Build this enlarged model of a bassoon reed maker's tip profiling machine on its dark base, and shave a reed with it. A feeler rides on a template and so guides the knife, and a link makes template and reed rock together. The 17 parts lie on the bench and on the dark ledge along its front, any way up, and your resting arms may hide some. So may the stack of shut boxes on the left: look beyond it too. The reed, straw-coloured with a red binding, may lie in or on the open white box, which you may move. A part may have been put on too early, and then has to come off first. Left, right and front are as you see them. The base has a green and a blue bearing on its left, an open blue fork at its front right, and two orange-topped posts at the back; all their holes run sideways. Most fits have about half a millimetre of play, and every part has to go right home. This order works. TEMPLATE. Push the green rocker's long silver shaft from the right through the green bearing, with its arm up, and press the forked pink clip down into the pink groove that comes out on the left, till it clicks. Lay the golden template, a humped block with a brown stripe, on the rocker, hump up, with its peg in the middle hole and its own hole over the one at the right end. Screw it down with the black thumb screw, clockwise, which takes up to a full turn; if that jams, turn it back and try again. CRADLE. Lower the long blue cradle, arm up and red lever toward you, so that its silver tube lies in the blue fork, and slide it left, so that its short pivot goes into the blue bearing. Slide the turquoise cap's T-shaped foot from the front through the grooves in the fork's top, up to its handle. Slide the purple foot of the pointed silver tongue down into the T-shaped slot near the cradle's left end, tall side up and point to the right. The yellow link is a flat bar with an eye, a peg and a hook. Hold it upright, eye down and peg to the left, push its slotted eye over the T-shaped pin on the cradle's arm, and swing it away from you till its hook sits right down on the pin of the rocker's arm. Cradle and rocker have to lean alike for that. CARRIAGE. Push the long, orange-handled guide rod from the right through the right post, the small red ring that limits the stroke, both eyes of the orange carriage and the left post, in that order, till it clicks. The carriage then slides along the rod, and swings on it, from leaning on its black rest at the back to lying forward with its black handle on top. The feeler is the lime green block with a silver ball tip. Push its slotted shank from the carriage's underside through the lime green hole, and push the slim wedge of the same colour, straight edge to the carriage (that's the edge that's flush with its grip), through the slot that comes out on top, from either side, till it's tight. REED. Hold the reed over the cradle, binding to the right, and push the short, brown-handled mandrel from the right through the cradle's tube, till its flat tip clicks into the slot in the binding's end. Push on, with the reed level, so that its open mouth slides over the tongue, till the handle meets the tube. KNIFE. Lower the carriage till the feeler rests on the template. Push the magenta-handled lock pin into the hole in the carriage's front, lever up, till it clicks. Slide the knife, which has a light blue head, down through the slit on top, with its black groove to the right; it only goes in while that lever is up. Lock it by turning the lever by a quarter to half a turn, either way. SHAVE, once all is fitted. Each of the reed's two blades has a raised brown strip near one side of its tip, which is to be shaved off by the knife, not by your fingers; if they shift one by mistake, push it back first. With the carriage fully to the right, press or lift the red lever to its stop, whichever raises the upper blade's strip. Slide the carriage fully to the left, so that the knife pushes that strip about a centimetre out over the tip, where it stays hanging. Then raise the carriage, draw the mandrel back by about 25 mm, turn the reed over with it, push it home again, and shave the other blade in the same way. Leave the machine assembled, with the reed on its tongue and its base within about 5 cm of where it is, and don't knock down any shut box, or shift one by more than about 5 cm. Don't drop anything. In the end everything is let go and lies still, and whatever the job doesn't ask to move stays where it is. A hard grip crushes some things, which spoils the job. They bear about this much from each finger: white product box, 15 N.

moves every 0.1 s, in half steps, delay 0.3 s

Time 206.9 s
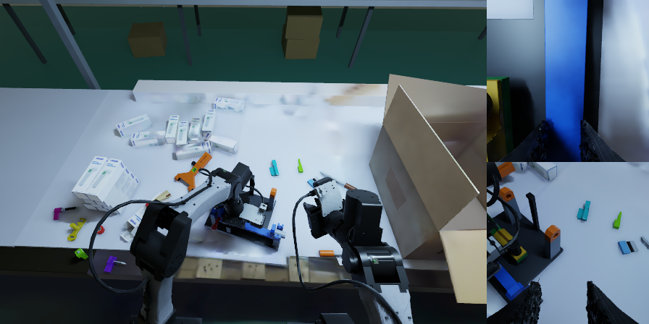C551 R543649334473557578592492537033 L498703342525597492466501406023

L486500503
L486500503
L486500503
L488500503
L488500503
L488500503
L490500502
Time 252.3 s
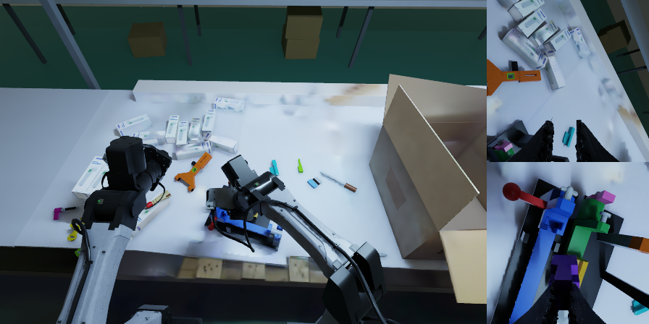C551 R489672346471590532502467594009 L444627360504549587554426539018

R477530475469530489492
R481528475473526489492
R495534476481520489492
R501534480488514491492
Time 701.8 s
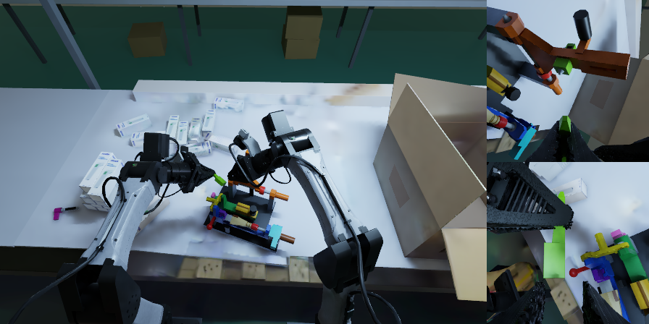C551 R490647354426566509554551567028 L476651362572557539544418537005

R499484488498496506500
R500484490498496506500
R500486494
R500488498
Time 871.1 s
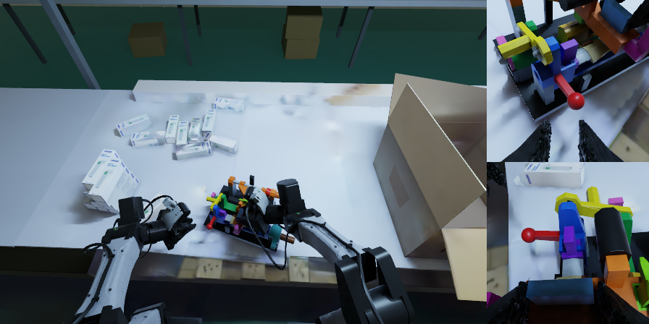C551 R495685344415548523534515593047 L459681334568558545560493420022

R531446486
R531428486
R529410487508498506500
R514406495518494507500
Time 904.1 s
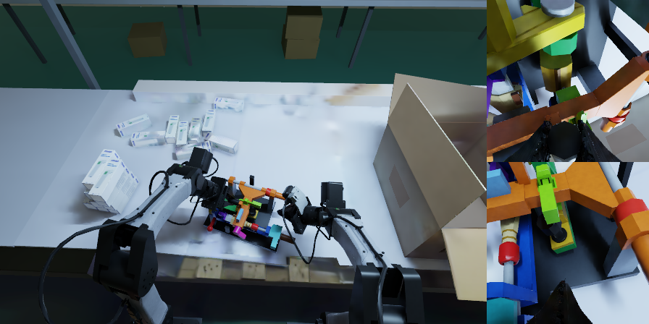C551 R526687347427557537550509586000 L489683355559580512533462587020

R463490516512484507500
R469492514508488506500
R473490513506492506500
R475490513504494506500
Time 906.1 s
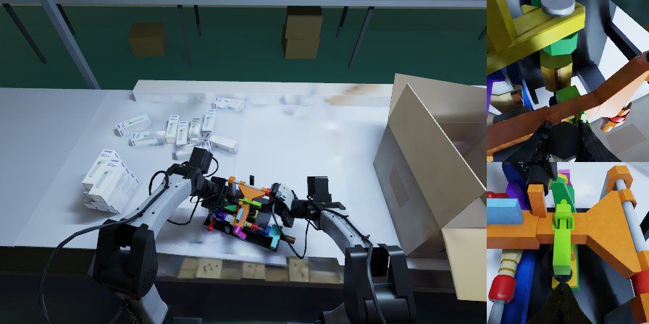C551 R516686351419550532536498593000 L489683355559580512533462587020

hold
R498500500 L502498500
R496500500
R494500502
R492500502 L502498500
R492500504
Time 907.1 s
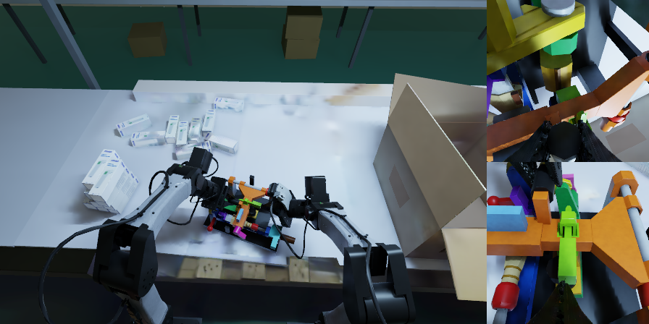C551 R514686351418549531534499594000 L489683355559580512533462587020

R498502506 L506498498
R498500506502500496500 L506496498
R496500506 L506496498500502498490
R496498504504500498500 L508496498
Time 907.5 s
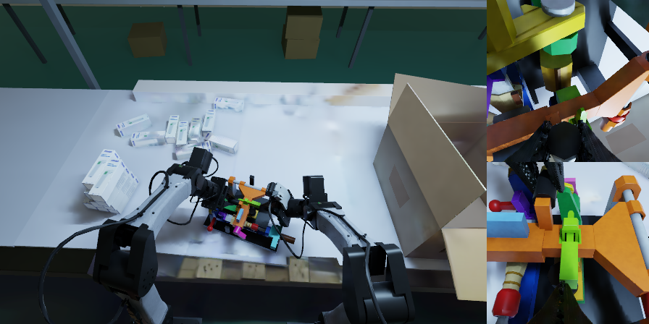C551 R512686351418549530534499594000 L489683355559580512533462587020

R494496504 L508496498
R494496504 L508496498
R494496502 L510496496
R494496504 L510496496
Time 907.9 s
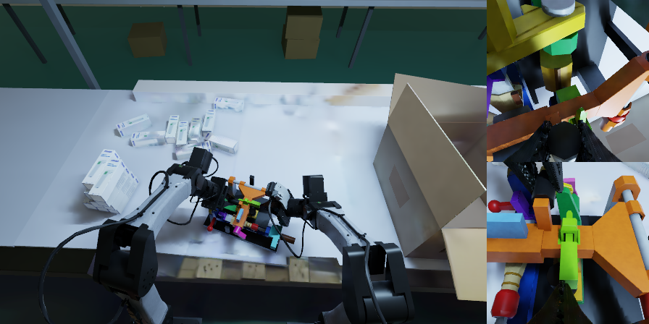C551 R512686352418549530534499594000 L489683355559580512533463587020

R494496504 L510496496500504496490
R494496504 L510496496
R494496504 L510496496
R496496502 L510496496
R496496502 L510496496
R496496502 L510496496
R496496502 L510496496
R496496502 L510496496
R496496502 L510496496
R496496502 L510496496
R496496502 L510496496
R496496502 L508496496
R496496502 L508496496
R496496502 L508496496
R496496502 L508496496
R496496502 L508496496
R496496502 L508496496
R496496502 L508496496
R496496502 L508496496
R494496504 L508496496
R492496504 L510496496
R492498506 L510496496
R490498506 L512496493
R488498507 L512496493500504496490
R488498509 L514496493500504496490
R488498507 L514496493498504496490
R488498507 L512496491498504496490
R488498507506498498500 L512496493498504496490
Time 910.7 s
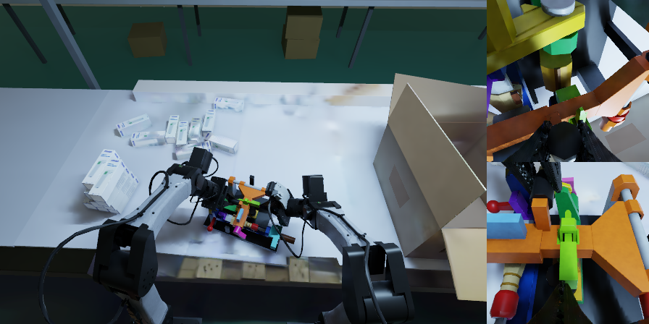C551 R512686352418549530535500594000 L489683355559580512533462587020

R488498507506498498500 L514496493500504496490
R488498507506498500500 L514496493500504496490
R488498507506496500500 L514496493500504496490
R488498507506496498500 L512496491498504496490
R488498507506496498500 L512496491498504496490
R488498507506496498500 L512496491498504496490
R488498507506496500500 L514496493500504496490
R488498507506496500500 L514496493500504496490
R488498507506496500500 L512496493500504496490
R486498507506496500500 L512496491498504496490
R494498504504498500500 L510496494
R500500500 L510496496
R506500496502500500500 L508496496500504498490
R514500493500500500500 L506496498
R519496489 L506498498
R523494485 L506498498
R525490481 L504498498500502498490
R527488479 L504498500
R529486475 L502498500
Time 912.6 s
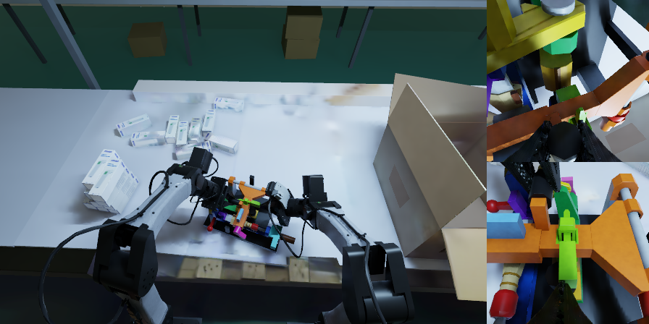C551 R512686352419549531535500594000 L489683355559580512533463587020

R527488479 L502498500500500500490
R523490481 L500498502
R519492481 L498500502
R519492483 L496500504502500502490
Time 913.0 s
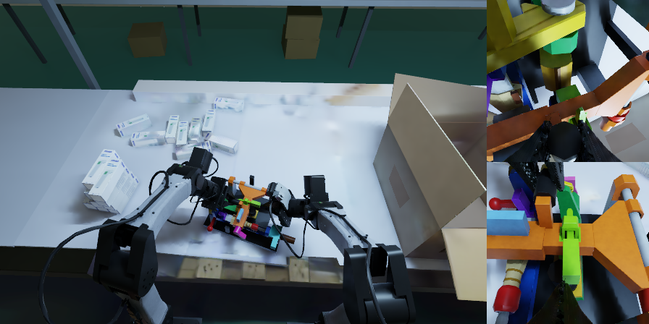C551 R513685351419549530534498594000 L489683355559580512533463587020

R519492485 L496500504
R519492485 L496500504
R513492487 L496500504
R505498488 L496500504
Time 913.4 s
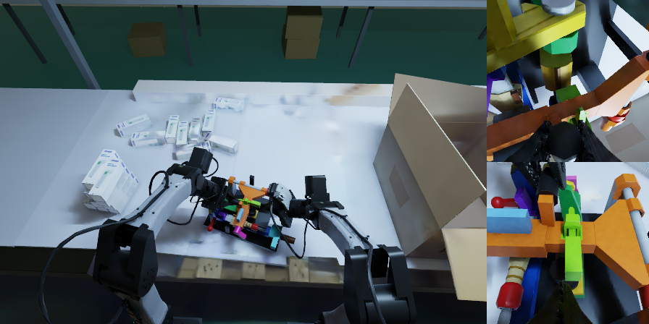C551 R514685350418550530534499594000 L489683355559580512533463587020

R502504490 L496500504
R502506494 L496500504
R502506496 L496500504
R502504498 L496500504
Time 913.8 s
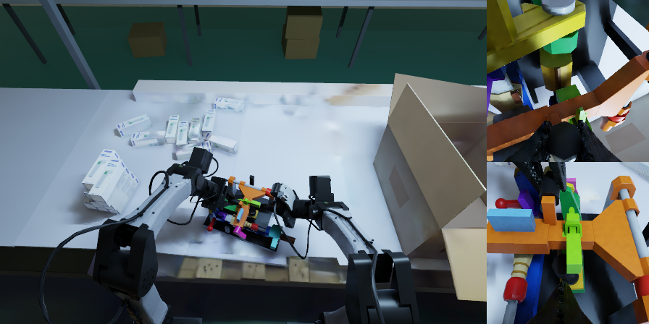C551 R516683349418549530534499594000 L489683355559580512533463587020

R500504498 L496500504
R500504498 L496500504
R500504498 L496500504
R500504498 L496500504
R500504498 L496500504
R500504498 L496500504
L496500504
L496500504
L496500504
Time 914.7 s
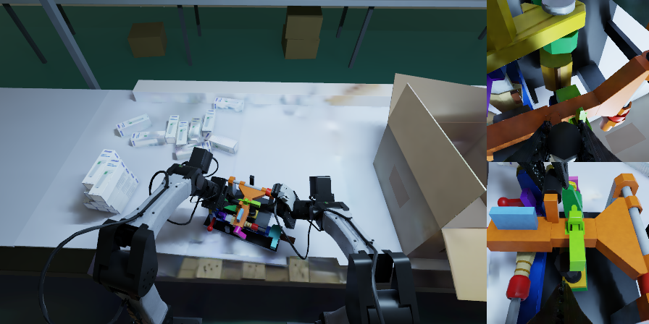C551 R516684348418549530534500594000 L489683355559580512533463587020

L496500504
L492500504
L490502506
L486502509
L484502509502498504490
L481504511
L479504511
L475504513
L473504515502496504490
L473504513502496506490
L473504513502496506490
L475504513502496506490
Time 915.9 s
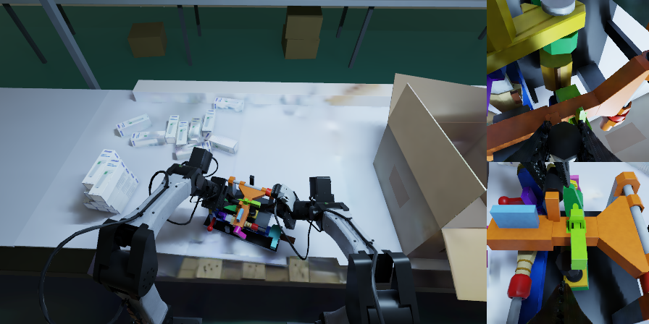C551 R516684348418549530534500594000 L489683355559580512533463587020

L475504513502496506490
L473504513502496506490
L473504513502496506490
L475504513502496506490
L477504511502494508490
L480504509502494508490
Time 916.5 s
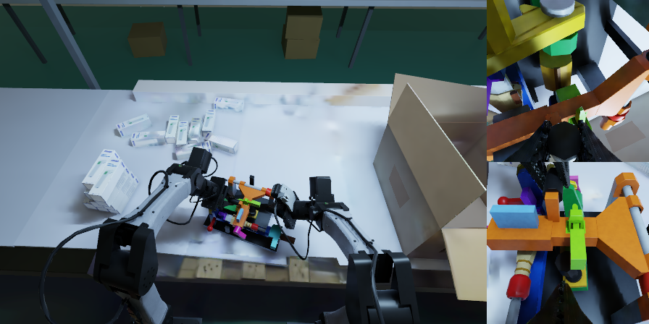C551 R516684348418549530534500594000 L489683356560579511533462587020

L480504509502494508490
L480504509502494508490
L482504509502494506490
L484504507502494506490
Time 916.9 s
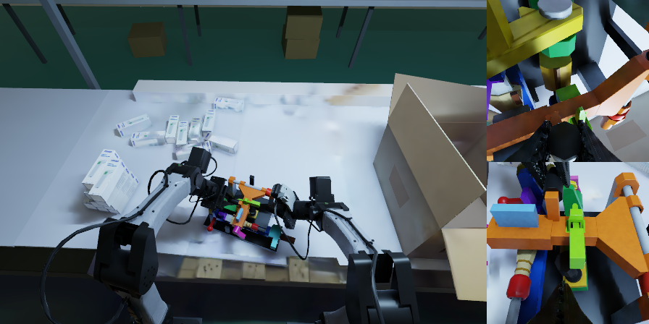C551 R516684348418549530534500594000 L489683356560579511534462586020

L486504507502496506490
L488504507502496506490
L490504506502496506490
L490504506502496506490
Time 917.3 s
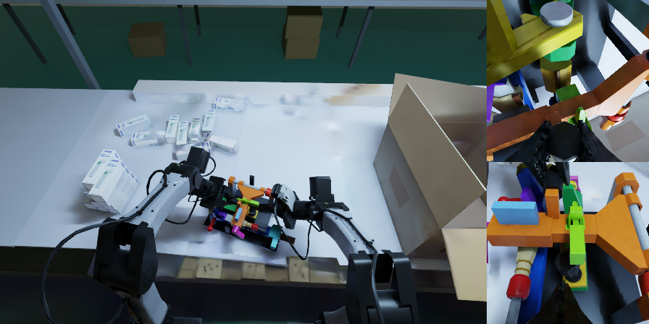C551 R516684348418549530534500594000 L488683356560579511533462586020

L492504504502496506490
L492502504502496506490
L492502504502496506490
L492502504
L492502504
L492502504
L494502504
L494504504
L496504502
L496504502
L496504500
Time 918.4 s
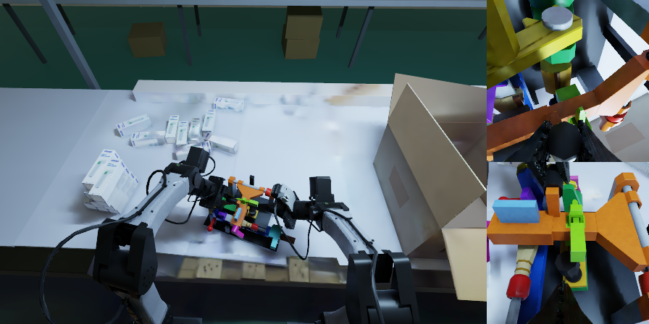C551 R516684348418549530534500594000 L487683356559579512533462587020

L496504500
L498504500
L498504500
L498504500
L498504500
L498504500
L498504500
L494504500
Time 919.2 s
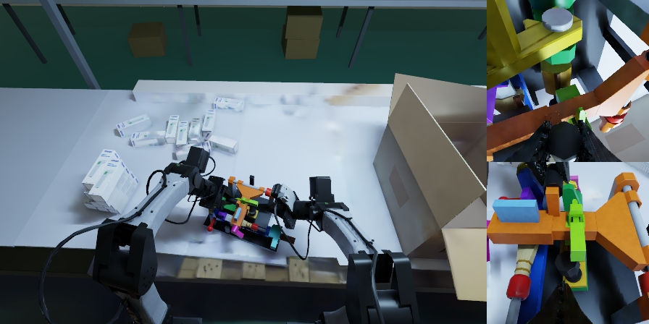C551 R516684348418549530534500594000 L487683356559580513533462587020

L492504502
L488504503
L486504505
L482504507
L480504509
L480504509
L481504511
L479504511
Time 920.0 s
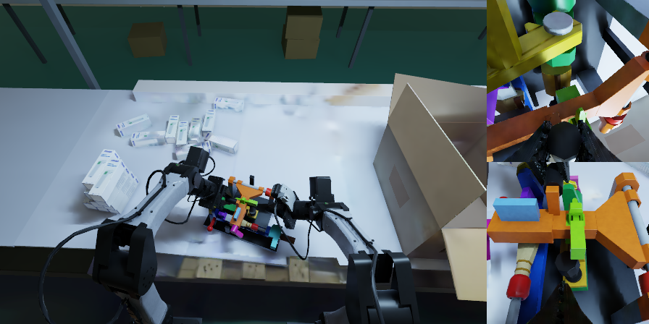C551 R516684348418549530534500594000 L486683356558580513533462587020

L479504511500500502490
L481506511
L483506511
L485506511
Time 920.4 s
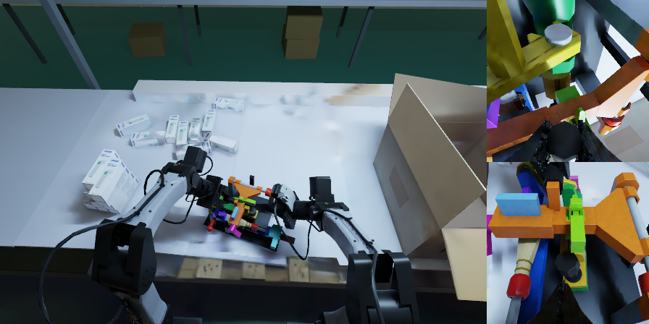C551 R516684348418549530534500594000 L485683357558580514532462587020

L486506509
L490506506
L490506506
L490506506
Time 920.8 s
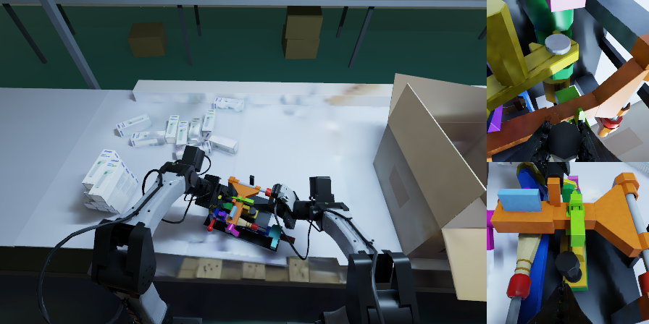C551 R516684348418549530534500594000 L483683358557581515532461586020

L490506508
L490506506
L492506506
L492506506
L492506506
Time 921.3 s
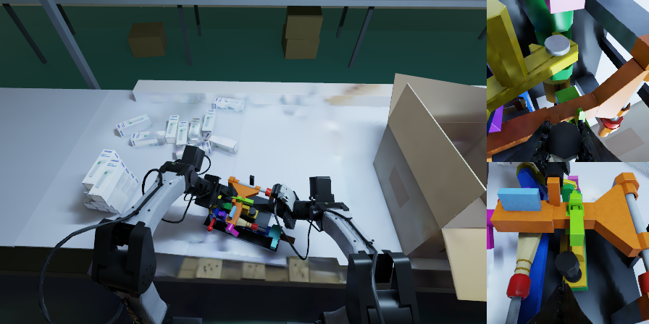C551 R516684348418549530534500594000 L483683358557581514533462586020

L494506504
L494506504
L494506504
L494506504
L494506504
L494506504
L494506504
L494506504
L498502502
L504500500500500496490
L508494500
L510488502498502496490
L512476505
L515462511
L521440527502502494490
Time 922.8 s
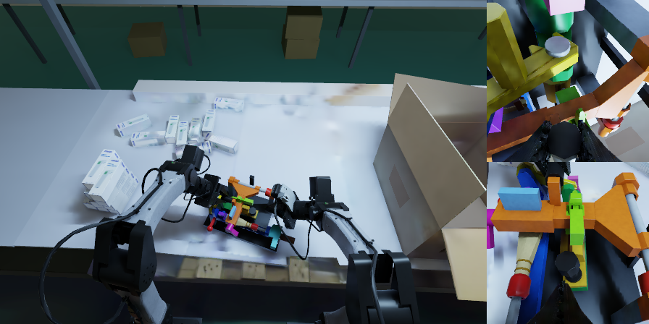C551 R516684348418549530534500594000 L483683358558581513533462586020

L528418543506502494490
L535416554508502492490
L537424560510502492490
L530454543508502492490
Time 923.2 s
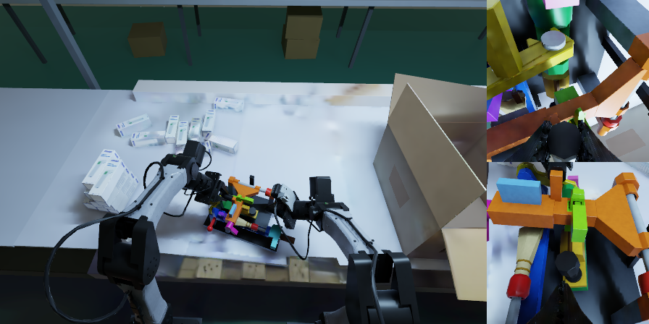C551 R516684348418549530534500594000 L483680359556582509534467588020

L521476523506502492490
L516488509506502494490
L516488509508502494490
L516486509508502492490
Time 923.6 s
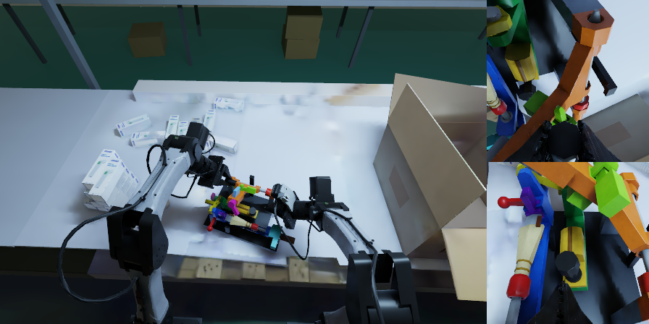C551 R516684348418549530534500594000 L486671366557582510534466588020

L516488509508502492490
L516488509508502494490
L516488509508502494490
L514488509508502494490
L514488509508502494490
L514488509508502494490
L514490507506502494490
L514490507506502494490
L512490505506502494490
L512490505506502494490
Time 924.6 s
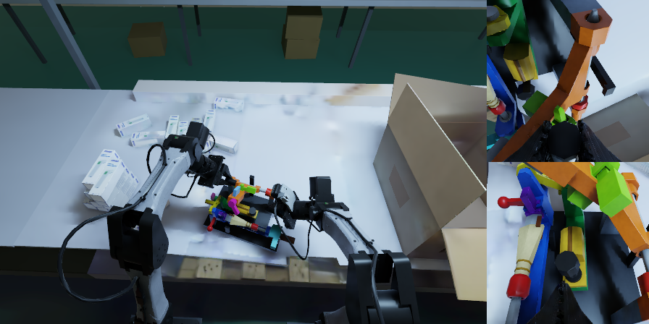C551 R516684348418549530534500594000 L486671367557582510534466588020

L512492505506502494490
L512492505504502494490
L512492503504502496490
L512494501
L512494501
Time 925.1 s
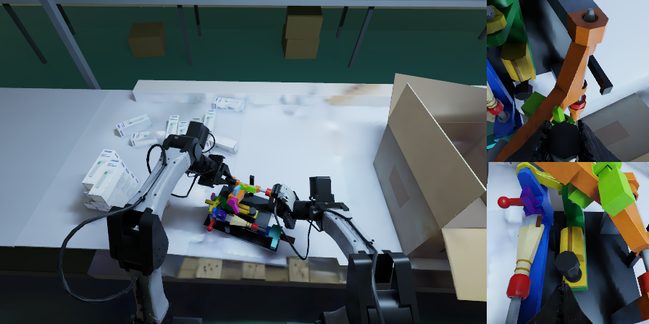C551 R516684348418549530534500594000 L487670367557581511533465587020

L510494502
L510496500
L510496498
L508498496
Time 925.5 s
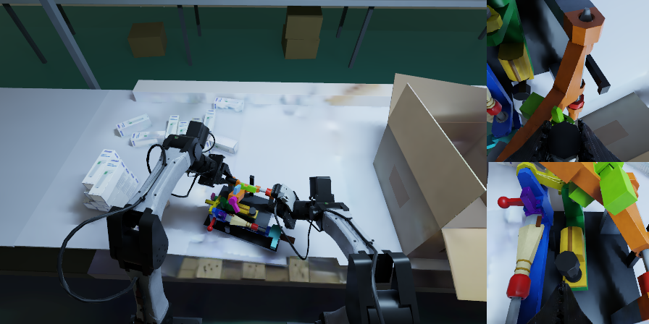C551 R516684348418549530534500594000 L487670368558581512533464587020

L506500494
L506502492
L506502492
L506502492
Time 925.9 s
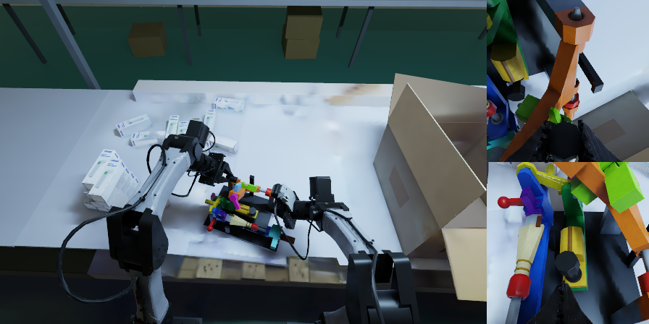C551 R516684348418549530534500594000 L487669369558580514533461586020

L504502492
L502502492
L502502494
L500502494
L500502494
L500502494
L500502494
L500502494
L500502494
L500502494
L500502494
R516480495498500500514 L500502494
R532460490498500500505 L500502494
R551458477484500499511 L500502496
R560456467474498501508
R552478451460494506518
R539502436448492511511
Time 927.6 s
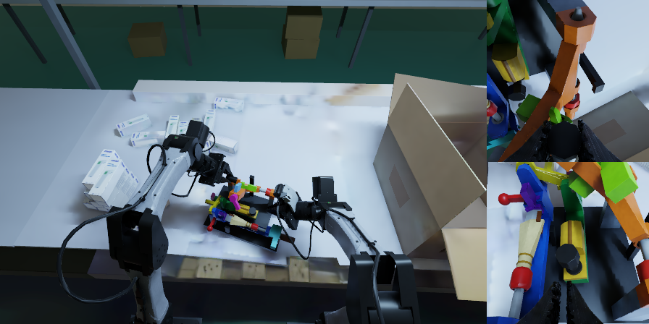C551 R519683348419551530536502593007 L487670369558580513533462586020

R531526428439492517515
R529532431437492521510
R531532434441496527515
R531528440446498533510
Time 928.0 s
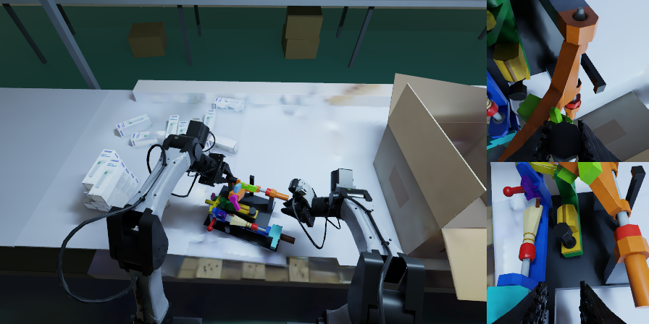C551 R530679345421556525539514591027 L487670368558581513533462587020

R527528443454500536511
R522520453462502536507
R512510463470502534500
R506502468474504533500
